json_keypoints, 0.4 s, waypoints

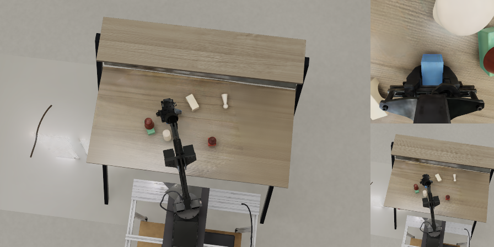R 354 93 19, -2 0 -100, -16 99 0, 27. Camera -116 0 2019, 22 1 -98, 6 -100 0
{"arm": {"points": [357.0, 93.1, 138.7, 358.0, 69.3, 18.7, 350.4, 115.9, 18.7]}}

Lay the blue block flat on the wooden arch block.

{"arm": {"points": [373.1, 67.5, 187.9, 377.7, 49.8, 67.9, 366.5, 84.5, 67.9]}}
